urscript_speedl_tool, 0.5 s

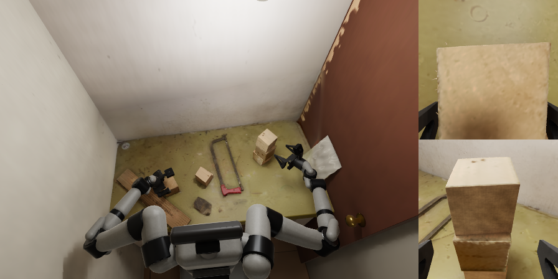R 349 1096 640, -63 22 74, 76 1 64, 89. L -272 1237 517, 37 91 20, 46 1 -89, 89. Camera 1304, -2 84 55, 100 3 0

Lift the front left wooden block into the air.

speedl(in_tool([-0.001, -0.001, 0.001, 0.00, 0.00, 0.00]), a=5) # right
rq_move(0) # right
speedl(in_tool([-0.005, 0.002, 0.021, 0.00, 0.00, 0.01]), a=5) # left
rq_move(83) # left
